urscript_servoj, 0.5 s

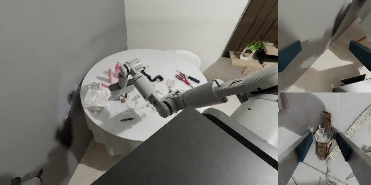R joints -56 93 95 -69 -9 85 9, 593 -324 17, 30 -7 -95, -23 -97 0, 46. L joints -80 -92 115 -98 19 45 -18, 502 304 -61, 70 -15 -69, -20 -98 1, 94. Torso joints 238. Base. Head -38 47. Camera 47 -38 719, 53 -43 -73, -63 -78 0
servoj([-0.9688, 1.6230, 1.6589, -1.2005, -0.1488, 1.4889, 0.1636]) # right
rq_move(130) # right
servoj([-1.3969, -1.6139, 2.0061, -1.7077, 0.3285, 0.7860, -0.3165]) # left
rq_move(0) # left
set_torso([0.238])
set_base([0.000, 0.000, 0.0000])
set_head([-0.6698, 0.8194])

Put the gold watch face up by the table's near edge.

servoj([-0.9648, 1.6231, 1.6585, -1.2056, -0.1491, 1.5052, 0.1639]) # right
rq_move(183) # right
